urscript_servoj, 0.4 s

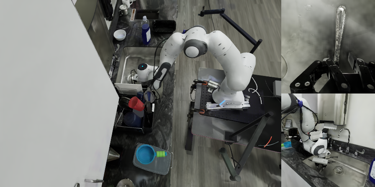R joints -16 51 15 -108 -16 157 -28, 604 22 18, 1 10 -100, -57 82 7, 41. Camera 352 660 1324, 19 -42 -88, -97 -24 -10
servoj([-0.2767, 0.8945, 0.2621, -1.8883, -0.2824, 2.7399, -0.4839])
rq_move(137)

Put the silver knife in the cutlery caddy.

servoj([-0.2708, 0.9166, 0.2561, -1.8724, -0.2828, 2.7553, -0.4834])
rq_move(138)
